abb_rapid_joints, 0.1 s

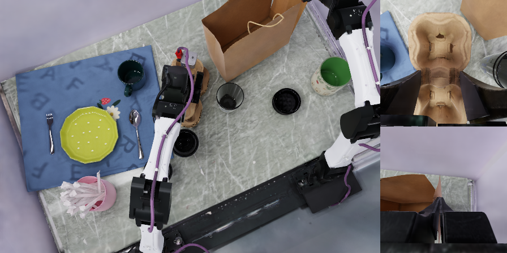R joints -15 106 109 -27 -18 -8, 525 -391 336, 92 9 -38, 10 -100 0, 3. L joints -34 117 93 -22 2 1, 437 2 124, 56 -42 -71, -60 -80 1, 71. Camera 66 139 1309, 20 -8 -98, -42 -91 -1
T_ROB_R: MoveAbsJ [-14.6,105.6,108.8,-27.3,-18.2,-7.7], vmax, fine, tool0;
T_ROB_R: g_MoveTo 2.7;
T_ROB_L: MoveAbsJ [-34.2,117.0,93.2,-22.3,1.9,1.4], vmax, fine, tool0;
T_ROB_L: g_MoveTo 70.8;

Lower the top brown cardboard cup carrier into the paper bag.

T_ROB_R: MoveAbsJ [-15.3,102.3,116.0,-33.0,-19.5,-6.3], vmax, fine, tool0;
T_ROB_R: g_MoveTo 1.6;
T_ROB_L: MoveAbsJ [-28.4,108.9,98.2,-34.5,4.8,4.6], vmax, fine, tool0;
T_ROB_L: g_MoveTo 55.2;
